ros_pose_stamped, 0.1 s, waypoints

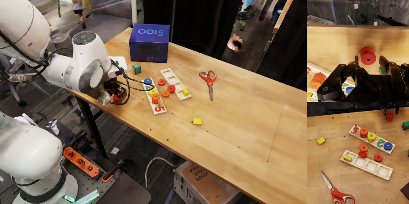R 388 94 39, 24 4 -97, -13 99 1, 49. Camera 20 -427 698, 50 43 -75, 65 -76 0
pose: {position: {x: 0.3883, y: 0.0935, z: 0.0386}, orientation: {x: -0.065, y: 0.990, z: 0.011, w: 0.121}}
gripper: {position: 0.0491}

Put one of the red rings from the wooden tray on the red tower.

pose: {position: {x: 0.3883, y: 0.0934, z: 0.0386}, orientation: {x: -0.063, y: 0.991, z: 0.010, w: 0.120}}
gripper: {position: 0.0583}
